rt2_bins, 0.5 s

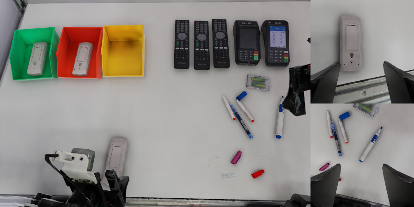R 258 -314 175, 54 15 -83, 27 -96 0, 74. L 87 142 74, 79 -25 -55, -12 -96 27, 78. Camera 1 3 703, 42 4 -91, 2 -100 -4

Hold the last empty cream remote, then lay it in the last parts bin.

0 128 128 128 128 128 128 33 128 127 128 127 128 127 23
